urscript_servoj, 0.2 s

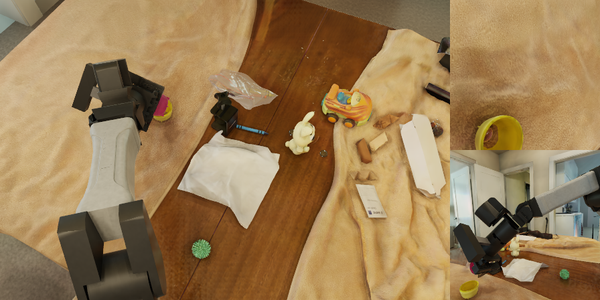R joints 45 127 105 -20 5 -56, 455 379 106, 59 45 -67, 76 -3 65, 56. Camera 142 -6 752, 40 25 -88, 53 -85 0
servoj([0.7824, 2.2249, 1.8270, -0.3416, 0.0918, -0.9773])
rq_move(62)

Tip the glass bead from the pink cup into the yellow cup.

servoj([0.7498, 2.1192, 1.6632, -0.1865, -0.0223, -0.7536])
rq_move(80)
